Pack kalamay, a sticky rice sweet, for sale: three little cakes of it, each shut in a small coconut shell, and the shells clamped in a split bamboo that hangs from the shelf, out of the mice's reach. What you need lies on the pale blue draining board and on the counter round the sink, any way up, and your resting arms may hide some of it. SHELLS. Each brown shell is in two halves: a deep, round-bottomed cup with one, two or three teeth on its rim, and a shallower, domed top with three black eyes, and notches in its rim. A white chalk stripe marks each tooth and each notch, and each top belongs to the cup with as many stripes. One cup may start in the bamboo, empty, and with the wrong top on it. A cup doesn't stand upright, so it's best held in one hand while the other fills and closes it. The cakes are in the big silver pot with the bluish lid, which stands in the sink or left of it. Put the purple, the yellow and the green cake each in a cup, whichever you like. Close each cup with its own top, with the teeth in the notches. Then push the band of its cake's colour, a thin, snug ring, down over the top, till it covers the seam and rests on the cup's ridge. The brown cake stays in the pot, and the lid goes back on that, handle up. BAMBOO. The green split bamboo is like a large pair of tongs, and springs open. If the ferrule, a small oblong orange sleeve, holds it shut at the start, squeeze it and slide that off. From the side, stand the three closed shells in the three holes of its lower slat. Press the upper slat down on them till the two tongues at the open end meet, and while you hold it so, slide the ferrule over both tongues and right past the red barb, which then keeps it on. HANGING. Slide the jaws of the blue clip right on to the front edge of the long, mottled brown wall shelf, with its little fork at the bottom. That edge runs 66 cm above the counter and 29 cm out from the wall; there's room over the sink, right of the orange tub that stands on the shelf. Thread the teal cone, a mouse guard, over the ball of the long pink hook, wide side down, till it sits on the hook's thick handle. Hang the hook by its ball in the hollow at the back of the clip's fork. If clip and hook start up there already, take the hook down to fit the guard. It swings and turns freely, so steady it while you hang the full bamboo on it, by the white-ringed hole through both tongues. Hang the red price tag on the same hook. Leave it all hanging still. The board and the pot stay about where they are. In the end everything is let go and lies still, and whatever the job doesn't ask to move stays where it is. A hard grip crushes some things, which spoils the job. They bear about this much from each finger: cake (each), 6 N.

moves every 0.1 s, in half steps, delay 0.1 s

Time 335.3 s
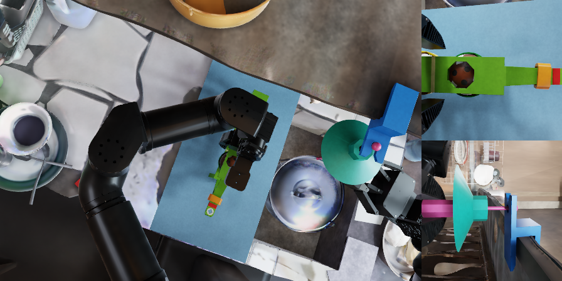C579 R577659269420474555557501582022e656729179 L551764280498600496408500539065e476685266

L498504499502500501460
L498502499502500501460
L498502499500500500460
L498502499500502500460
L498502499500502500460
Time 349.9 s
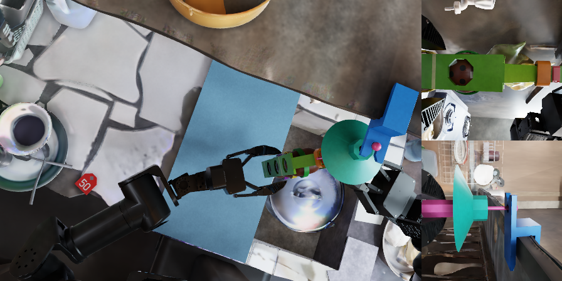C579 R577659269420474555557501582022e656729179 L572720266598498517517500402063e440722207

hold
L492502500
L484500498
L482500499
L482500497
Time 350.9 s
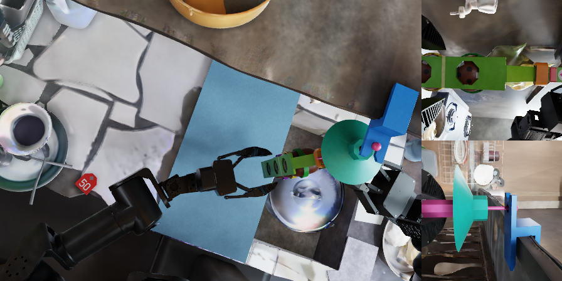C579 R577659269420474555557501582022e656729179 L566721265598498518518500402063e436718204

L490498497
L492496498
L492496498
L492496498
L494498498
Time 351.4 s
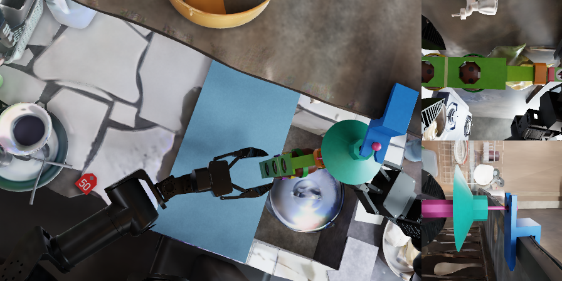C579 R577659269420474555557501582022e656729179 L564721265598498518518499402063e435716203

L494498498
L494496498
L494496500
L492496498
L492498498
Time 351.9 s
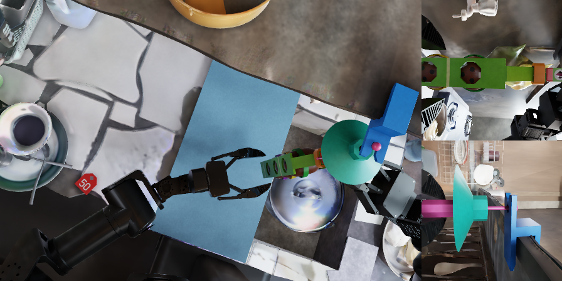C579 R577659269420474555557501582022e656729179 L563721265598498518518500402063e434715201

L494498498
L494498498
L492496498
L496496499
hold
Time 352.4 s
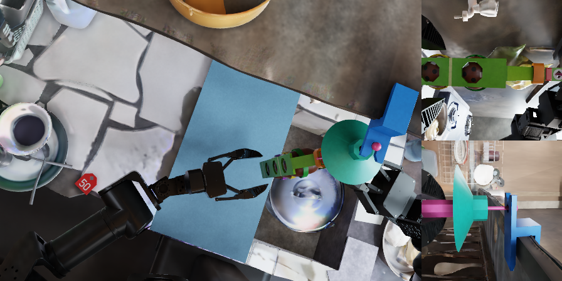C579 R577659269420474555557501582022e656729179 L561721264598498518518499402063e434714200

hold
hold
hold
hold
hold
hold
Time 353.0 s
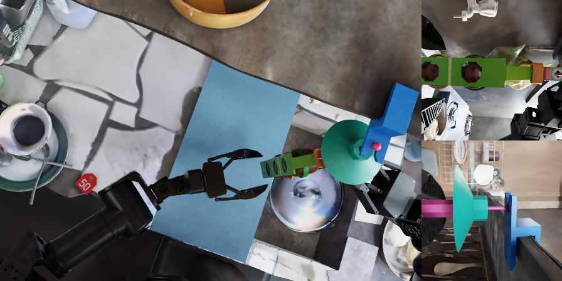C579 R577659269420474555557501582022e656729179 L561721264598498518518499402063e434714198

hold
L490512508499498504500e500500494
L464546528497492512500e498500475
L422594552494482523500e499502448
L371642568488472536500e500496421
L314676565484464547500e500486403
L256696542475458556500e502470389
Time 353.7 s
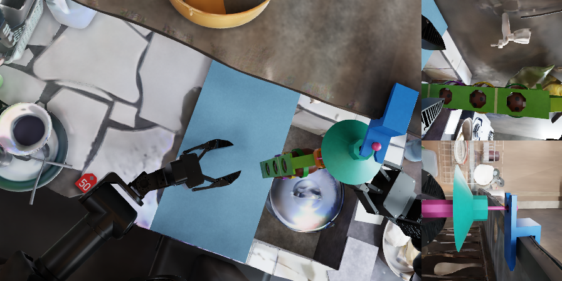C579 R577659269420474555557501582022e656729179 L537746276592523533534500406063e434713187

L206694502466456559500e503454385
L309614487478472536500e503466433
L295594461476472537500e505458435
L235598423467468549500e510444422
L297570439474472535500e509458442
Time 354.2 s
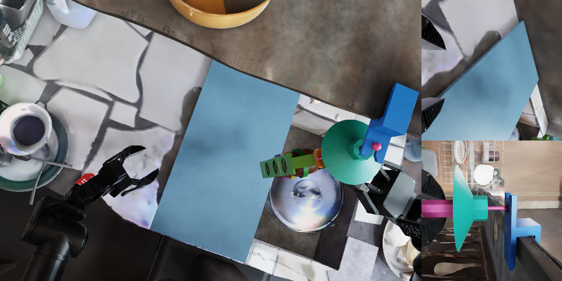C579 R577659269420474555557501582022e656729179 L475781270561566544561498421063e435704167

L330536431480478528500e508458454
L323528417478478529500e510454455
L345522422479478526500e510460461
L438504467491492512500e504482485
L486502492
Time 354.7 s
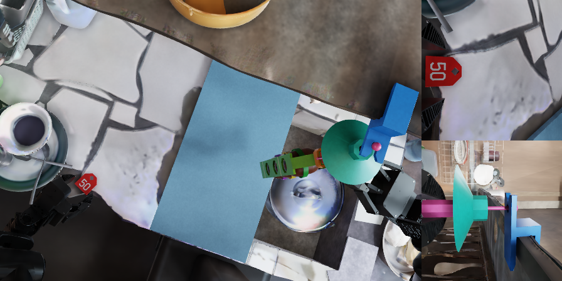C579 R577659269420474555557501582022e656729179 L442786255540582541572500431063e437695156

L499502498
L497502497
L497502497
L497502497
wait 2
L503510503
L508520508
L508514508
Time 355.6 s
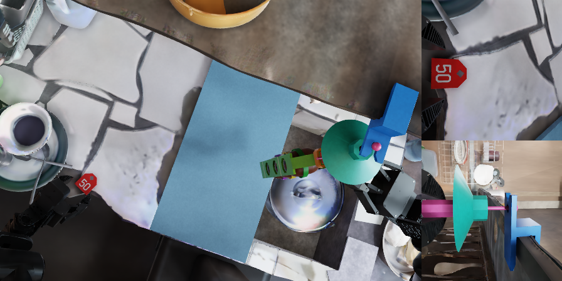C579 R577659269420474555557501582022e656729179 L443788256539582541572500431064e437695157

L508514508
L508516508
L510516509
L508514508
L508514508
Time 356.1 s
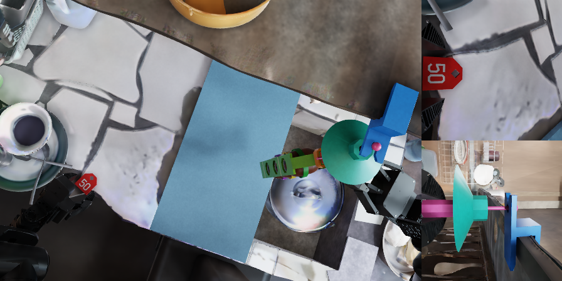C579 R577659269420474555557501582022e656729179 L445791258539582541572500431064e436698159

L509514506
L507512506
L503506503501500498460
L501502502501500498460
L502500501500500500460
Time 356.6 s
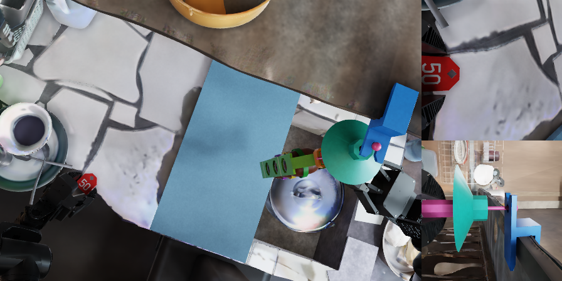C579 R577659269420474555557501582022e656729179 L445793259540582541572500431047e436699160

L502500501500500500460
L502500501500500500460
L502500501500500500460
L502488501
L500478500
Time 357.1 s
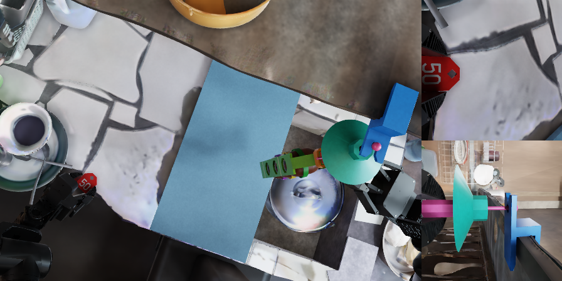C579 R577659269420474555557501582022e656729179 L446793259539582541572500431047e436699160

L500480500
L500478500
L500472500
L499478502
L500492500
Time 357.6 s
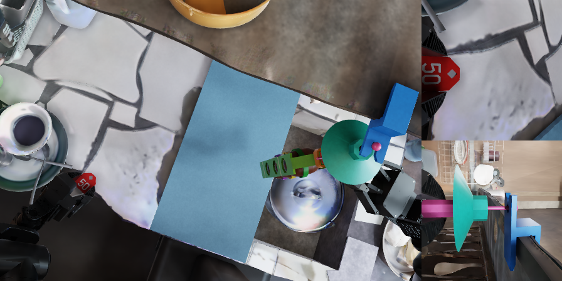C579 R577659269420474555557501582022e656729179 L446787259539582541572500431047e436697158

hold
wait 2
L513496507503500497490e502506501
L549490527509502490490e502518507
L597480556516506479490e504538517
L645464579523510469490e505556530
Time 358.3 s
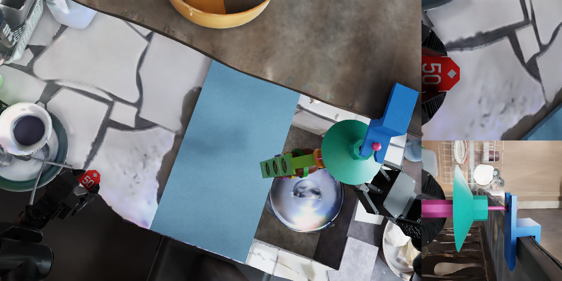C579 R577659269420474555557501582022e656729179 L455785264546577545572498430047e437701160

L681438597529514460490e508568541
L710408600533518453490e512576551
L723374595536520447490e515580562
L729342580537522446490e519578571
L724314560537524446490e523574580
